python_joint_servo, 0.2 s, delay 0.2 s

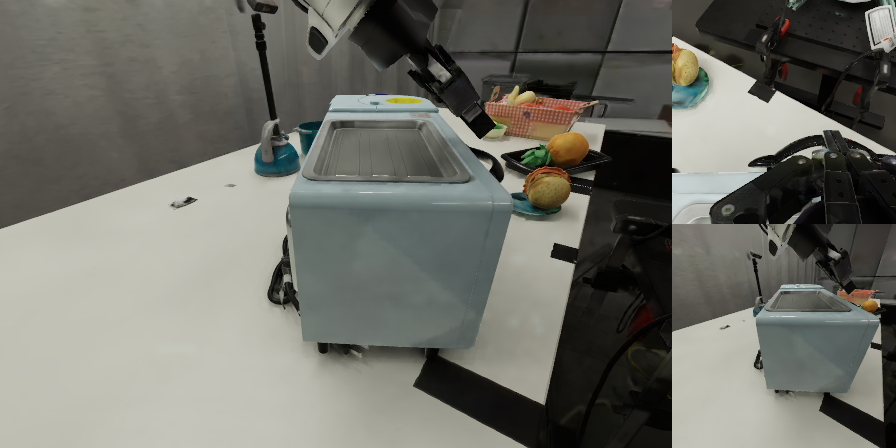R joints -15 29 31 -103 -17 82 2, 429 61 226, -67 -27 -69, -37 93 0, 0. Camera 403 455 317, 40 -76 -51, -89 -45 -3
arm.servo_j([-0.261, 0.499, 0.539, -1.802, -0.296, 1.435, 0.038])
arm.gripper.move(0.000)

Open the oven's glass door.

arm.servo_j([-0.262, 0.498, 0.536, -1.829, -0.302, 1.464, 0.034])
